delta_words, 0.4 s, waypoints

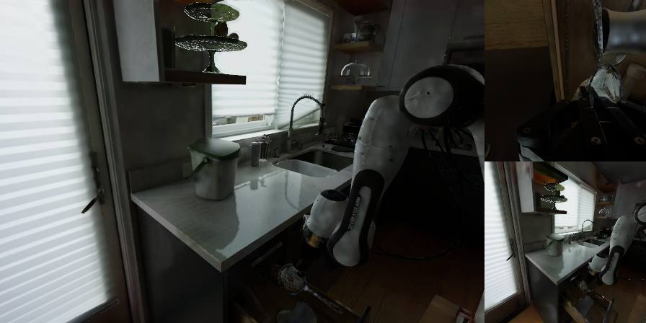R 223 617 681, -14 97 19, -76 2 -65, 7. Camera 471, 1 29 96, 100 -2 0

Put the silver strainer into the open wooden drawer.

R left 11 away 11 tipaway 0 close 7
